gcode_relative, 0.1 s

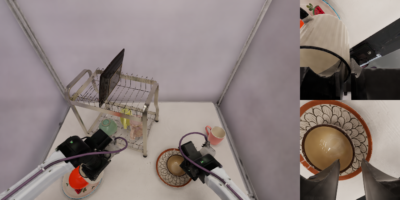R 211 -237 113, 41 -20 -89, -69 -71 -16, 33. L 161 180 185, 10 -7 -99, -64 -77 -1, 7. Camera -51 -56 877, 69 1 -72, 1 -100 0

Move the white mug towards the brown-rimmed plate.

T1 G91 G1 X0.0 Y0.0 Z0.0 A0.0 B0.0 C0.0 S33.0
T2 G91 G1 X-0.5 Y-23.7 Z-7.8 A0.1 B0.7 C-4.7 S0.0
